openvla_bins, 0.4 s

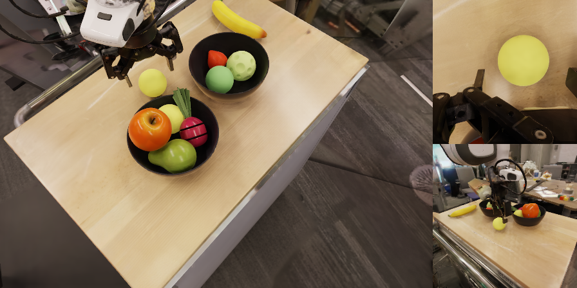R -136 -139 632, 2 46 89, 89 -41 19, 87. Camera 557, 0 -45 -89

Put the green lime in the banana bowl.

163 151 68 117 114 137 255
